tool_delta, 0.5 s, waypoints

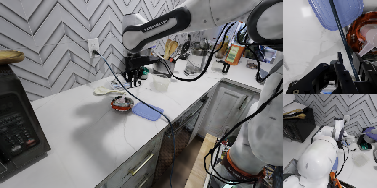R -22 378 671, 6 100 0, -83 5 -55, 25. Camera 504, 4 55 84, 100 -7 0

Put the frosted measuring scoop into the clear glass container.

R516569515494497492499
